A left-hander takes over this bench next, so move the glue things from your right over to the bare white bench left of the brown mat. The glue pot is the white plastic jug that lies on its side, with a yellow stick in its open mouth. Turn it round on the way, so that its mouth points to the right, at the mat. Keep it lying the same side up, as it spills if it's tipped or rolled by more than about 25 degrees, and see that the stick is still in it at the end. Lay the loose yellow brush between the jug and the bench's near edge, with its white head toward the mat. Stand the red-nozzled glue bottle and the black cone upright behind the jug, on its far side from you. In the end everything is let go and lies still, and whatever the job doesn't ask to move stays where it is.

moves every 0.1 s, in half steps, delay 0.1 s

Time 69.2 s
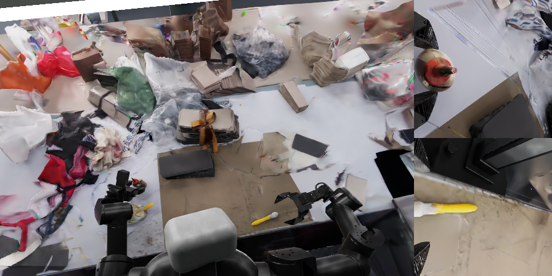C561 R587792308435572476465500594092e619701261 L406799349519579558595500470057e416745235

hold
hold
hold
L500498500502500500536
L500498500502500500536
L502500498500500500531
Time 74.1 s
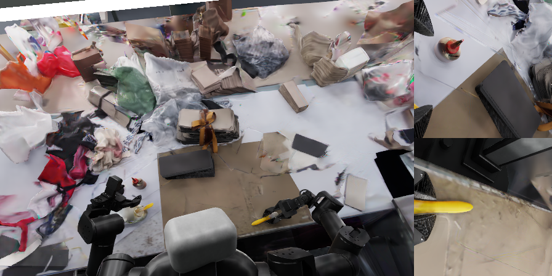C561 R575808304435572475463500593020e615708262 L411768331527579555588503453093e401738224

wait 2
R502482504e511484495
R503440506e532450485
R502408502e547420477
R499420494e536428478
R495462489e515466487
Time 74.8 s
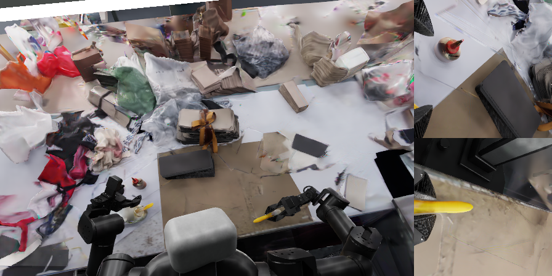C561 R575794306435572475464499593020e620700259 L411768331527579555588503453093e401738224

R497492492
R498500496
hold
hold
R488502503e498504502
R456508516499506506490e493512507
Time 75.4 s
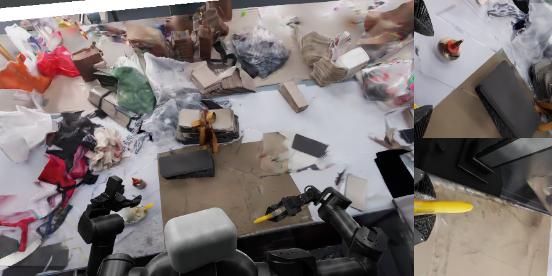C561 R574793305435572475464500593020e621698259 L411768331527579555588503453093e401738224

R413514529499510512490e486526517
R369520539497512514490e477538528
R336516548496514516490e470542537
R313512546496512518490e461544548
R299508536495508514490e454542558
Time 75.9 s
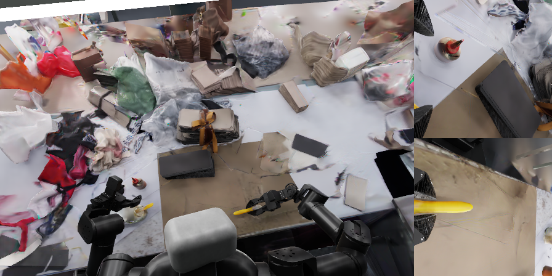C561 R541798316425564483477499597020e615705266 L411768331527579555588503453093e401738224

R295502524495506508490e447538565
R300496508e445528569
R318496488498496500490e440520572
R342498474499494492490e438510572
R369500467503492488490e443502567
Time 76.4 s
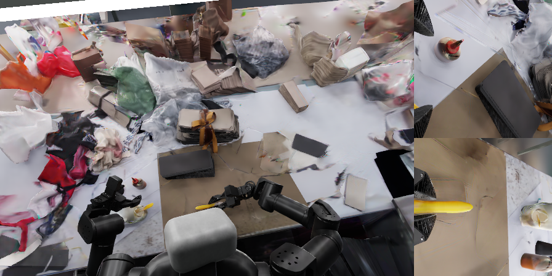C561 R494800318425564484482503598020e602712282 L411768331527579555588503453093e401738224

R397500462507490489490e448496559
R429504463507490489490e457492548
R455504469505490488490e466490537
R476502481503494492490e478494522
R489498493e491496509
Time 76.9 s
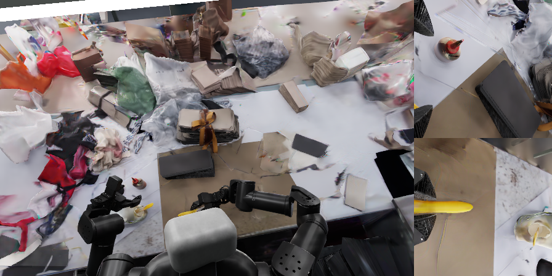C561 R478802311432572483475500597020e592712293 L411768331527579555588503453093e401738224

R496500498
hold
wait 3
R500508500e496504500
R500528500e490512497
R502536498e488516497
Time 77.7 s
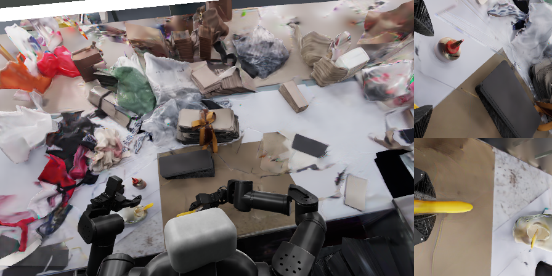C561 R477803311432572483475500597020e590712294 L411768331527579555588503453093e401738224

R503524494e492510497
R500508498
hold
hold
hold
R500500500500500500540
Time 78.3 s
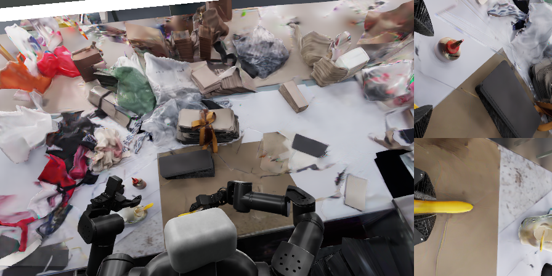C561 R477806310433572482475500597020e589713293 L411768331527579555588503453093e401738224

R500500500500500500540
R500500500500500500540
R500500500500500500540
R500500500500500500536
R500500500500500500525
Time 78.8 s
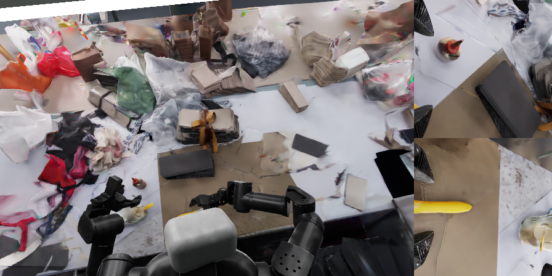C561 R477806310433572482475500597080e589713293 L411768331527579555588503453093e401738224

R500500500500500500512
hold
hold
hold
R510494505502498500500e506494501
R532480521502494498500e520482500
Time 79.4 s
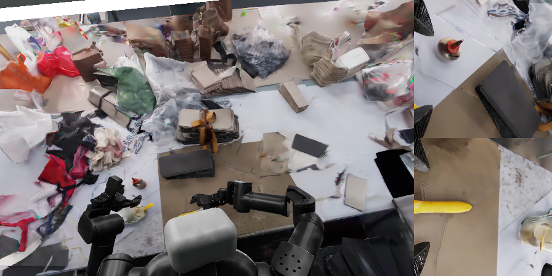C561 R477806310432572482474500597093e591711293 L411768331527579555588503453093e401738224

R566460545502492496500e538464498
R596438568504490496500e553446495
R621418574507486495500e563432488
R643404575509484491500e568424479
R654392568511482489500e569420469
